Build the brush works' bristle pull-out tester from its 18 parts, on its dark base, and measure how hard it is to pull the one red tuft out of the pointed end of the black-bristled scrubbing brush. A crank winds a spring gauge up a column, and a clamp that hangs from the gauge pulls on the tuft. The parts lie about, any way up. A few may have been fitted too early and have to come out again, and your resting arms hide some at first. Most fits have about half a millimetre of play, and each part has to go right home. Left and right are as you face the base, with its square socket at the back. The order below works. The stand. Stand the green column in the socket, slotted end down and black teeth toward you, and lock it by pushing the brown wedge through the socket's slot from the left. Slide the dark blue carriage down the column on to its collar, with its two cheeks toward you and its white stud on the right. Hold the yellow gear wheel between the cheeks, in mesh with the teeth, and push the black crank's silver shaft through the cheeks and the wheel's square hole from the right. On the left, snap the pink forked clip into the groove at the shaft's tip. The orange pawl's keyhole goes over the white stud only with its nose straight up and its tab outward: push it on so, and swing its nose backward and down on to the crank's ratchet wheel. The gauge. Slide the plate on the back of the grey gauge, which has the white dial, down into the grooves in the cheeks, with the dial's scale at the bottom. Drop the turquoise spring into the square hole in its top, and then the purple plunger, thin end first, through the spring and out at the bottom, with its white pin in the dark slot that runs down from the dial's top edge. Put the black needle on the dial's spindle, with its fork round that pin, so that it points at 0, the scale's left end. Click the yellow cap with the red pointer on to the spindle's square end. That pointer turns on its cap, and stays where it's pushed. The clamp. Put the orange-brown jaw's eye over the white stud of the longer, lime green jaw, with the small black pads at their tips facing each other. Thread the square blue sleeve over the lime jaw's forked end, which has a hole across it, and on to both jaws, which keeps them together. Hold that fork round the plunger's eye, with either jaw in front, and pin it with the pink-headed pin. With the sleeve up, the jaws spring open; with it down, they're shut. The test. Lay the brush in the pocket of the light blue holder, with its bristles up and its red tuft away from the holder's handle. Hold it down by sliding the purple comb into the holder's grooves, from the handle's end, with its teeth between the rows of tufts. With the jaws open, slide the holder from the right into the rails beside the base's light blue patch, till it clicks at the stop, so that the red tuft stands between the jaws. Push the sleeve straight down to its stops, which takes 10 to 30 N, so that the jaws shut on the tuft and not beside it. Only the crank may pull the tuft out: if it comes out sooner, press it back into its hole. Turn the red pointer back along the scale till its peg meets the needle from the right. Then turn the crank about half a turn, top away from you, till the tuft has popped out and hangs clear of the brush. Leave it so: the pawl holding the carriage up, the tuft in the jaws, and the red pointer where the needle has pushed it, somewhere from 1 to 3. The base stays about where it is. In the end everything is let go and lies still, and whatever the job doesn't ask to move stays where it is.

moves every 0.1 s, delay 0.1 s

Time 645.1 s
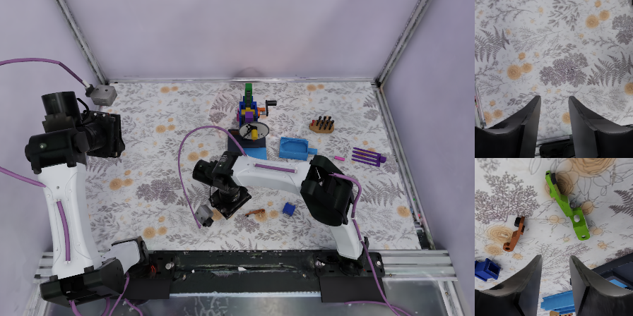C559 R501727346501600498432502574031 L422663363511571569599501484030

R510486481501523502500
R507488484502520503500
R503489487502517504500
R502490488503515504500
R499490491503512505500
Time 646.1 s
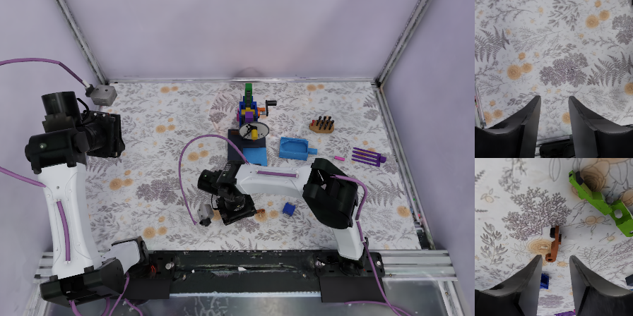C559 R507731339504600497461504592031 L422663363511571569599501484030

R494485498503502506500
R494484498503502506500
R494484497503502505500
R495484497503501505500
R495486498503501504500
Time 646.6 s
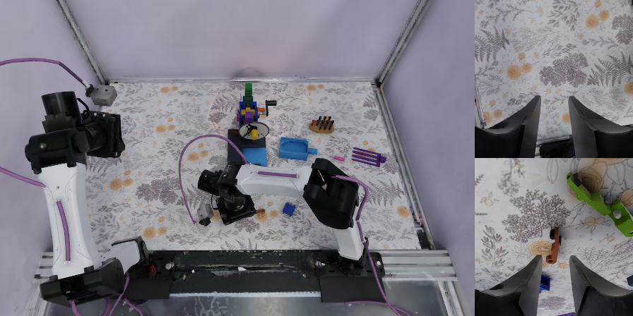C559 R506730339502600498462502592031 L422663363511571569599501484030

R497491499502501503500
R500497500
hold
R502502500
R502502500
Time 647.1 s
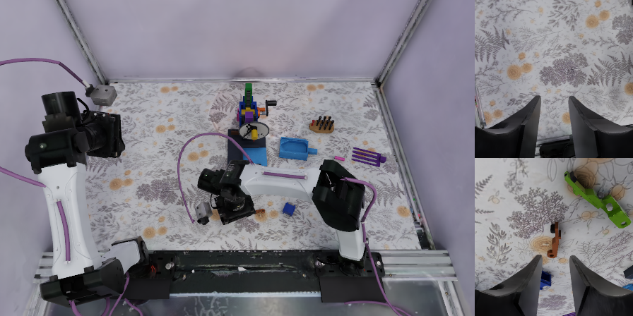C559 R505727338498600500463499593031 L422663363511571569599501484030

R501502500
R501502500
R501502500
R501502500
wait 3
R500510500500499499500
R500518500
R500523500500498498500
R498522501
R496520502
R496517502
R496515502
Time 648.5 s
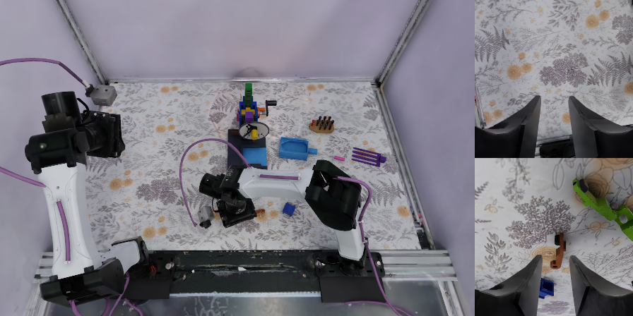C559 R506733338500600499463501593031 L422663363511571569599501484030

R497514502
R497514502
R497514502
R497512502
R498511502
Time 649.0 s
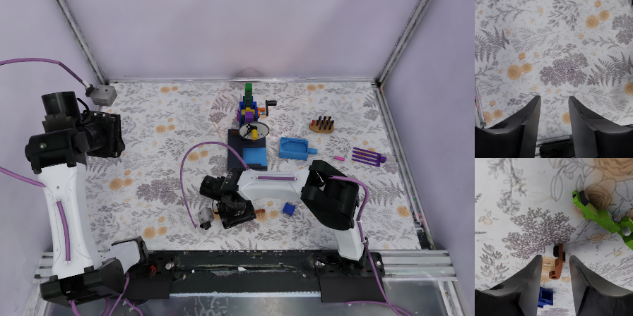C559 R506736338499600499463501593031 L422663363511571569599501484030

R498508501
R499507501
R499506501
R499506501
R499505501
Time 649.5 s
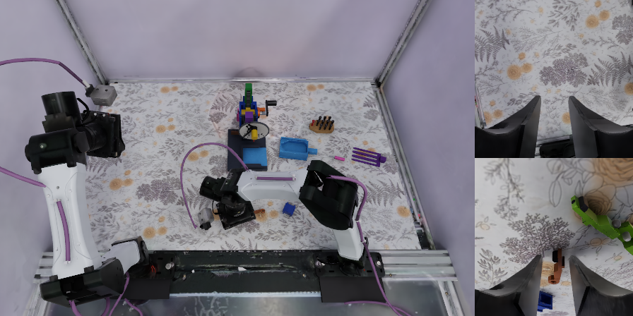C559 R506737338499600499463500593031 L422663363511571569599501484030

R499505501
R499505501
R499502501
hold
hold
hold
